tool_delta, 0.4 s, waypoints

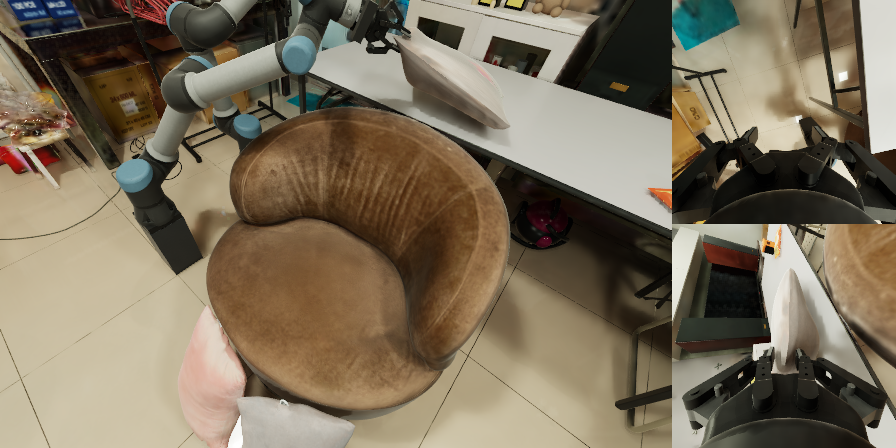R 204 256 949, 92 38 13, -37 92 -9, 30. L -222 388 1577, -1 100 0, 54 1 -84, 85. Camera 1229, 5 74 67, 100 -6 0

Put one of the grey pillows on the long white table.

R482518557510503499470
